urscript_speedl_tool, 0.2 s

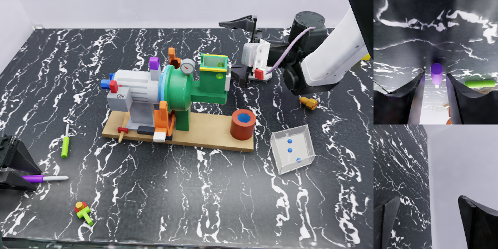R 77 376 594, -98 -1 20, 8 -94 34, 90. L -318 469 286, 18 98 2, -7 -1 100, 33. Camera 483, -1 74 67, 100 2 0

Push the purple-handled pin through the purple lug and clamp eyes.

speedl(in_tool([0.000, 0.000, 0.000, 0.00, 0.00, 0.00]), a=5) # right
rq_move(1) # right
speedl(in_tool([0.000, 0.000, 0.000, 0.00, 0.00, 0.00]), a=5) # left
rq_move(160) # left
